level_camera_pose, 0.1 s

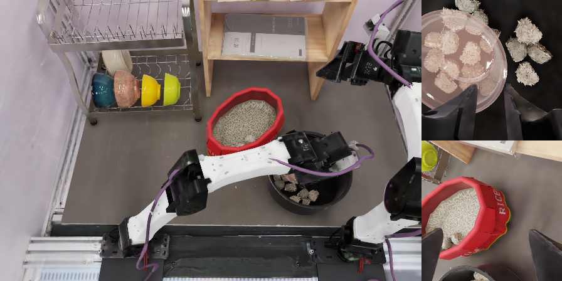R 298 675 573, -59 43 68, 78 53 34, 85. L 230 831 337, 41 89 22, 19 16 -97, 24. Camera 950, -4 88 48, 100 4 0
R574669393441543568578553534085 L558708334541589522519516403024

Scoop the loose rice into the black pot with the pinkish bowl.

L555694337559576528522519404024
